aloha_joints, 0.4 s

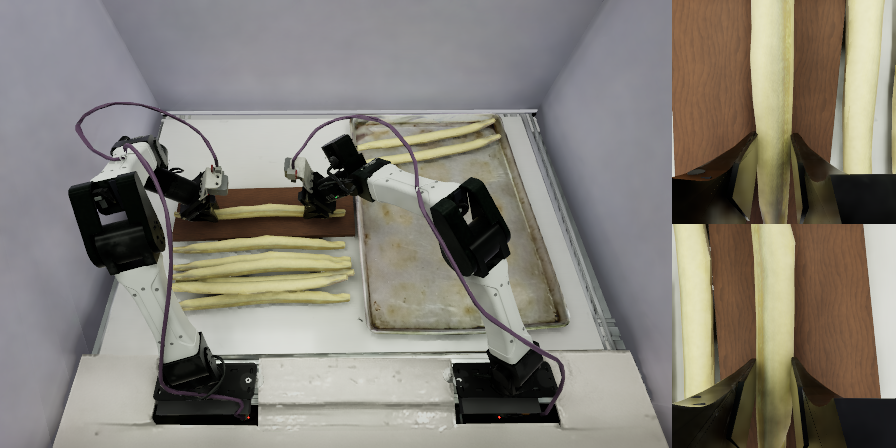R joints 37 133 102 -18 -36 -36, 394 110 55, 5 79 -61, 100 -5 1, 27. L joints 17 123 94 -70 42 105, 388 334 52, 7 -67 -74, -99 -10 -1, 26. Camera -109 45 859, 50 -1 -87, -1 -100 1
[0.289, 2.146, 1.634, -1.219, 0.726, 1.834, 0.31, 0.653, 2.320, 1.776, -0.313, -0.632, -0.626, 0.32]

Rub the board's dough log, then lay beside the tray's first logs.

[0.249, 2.401, 2.072, -1.359, 0.746, 1.781, 0.14, 0.575, 2.572, 2.255, -0.573, -0.687, -0.708, 0.14]
